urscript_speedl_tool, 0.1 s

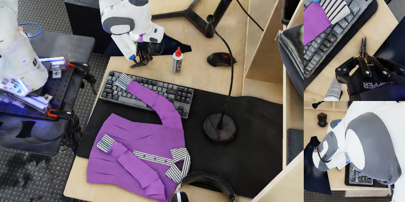R -31 1098 887, 3 100 2, -50 -1 87, 18. Camera 1120, 0 85 53, 100 -1 0

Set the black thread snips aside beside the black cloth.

speedl(in_tool([0.000, 0.000, 0.000, 0.00, 0.00, 0.00]), a=5)
rq_move(203)
